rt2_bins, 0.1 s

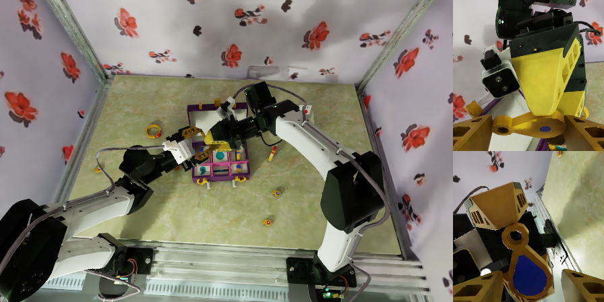R 300 40 219, -33 90 -27, 17 -22 -96, 41. L 305 61 223, 58 -81 5, -75 -56 -34, 53. Camera -21 -15 784, 47 2 -88, 6 -100 1

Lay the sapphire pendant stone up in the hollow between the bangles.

0 129 127 128 128 128 128 149 128 128 128 128 128 128 133
